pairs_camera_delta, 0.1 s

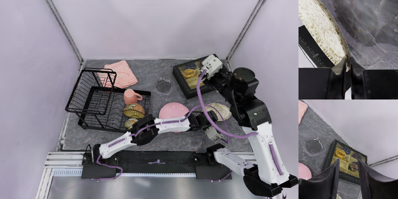R 227 -121 664, -41 -69 59, 71 -65 -27, 34. L 343 99 995, 62 1 78, -57 68 45, 5. Camera 969, -2 -50 -87

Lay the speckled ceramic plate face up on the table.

R: position x=+0 y=+0 z=+0 rotation rx=-0.1 ry=+0.0 rz=+0.0 grip=+1 | L: position x=-3 y=+10 z=+19 rotation rx=-1.5 ry=-1.0 rz=+0.6 grip=-5
